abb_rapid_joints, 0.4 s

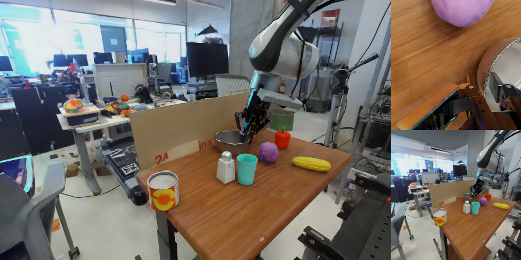R joints -23 45 15 -101 8 147 1, 665 -64 34, 9 25 -96, 33 91 26, 23. Camera 266 426 293, 77 -54 -34, -57 -82 -1
MoveAbsJ [-22.6,44.9,14.6,-101.3,7.7,147.4,1.0], vmax, fine, tool0;
g_MoveTo 22.6;

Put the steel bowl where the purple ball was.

MoveAbsJ [-22.8,44.3,14.6,-101.8,7.8,147.3,0.9], vmax, fine, tool0;
g_MoveTo 0.0;
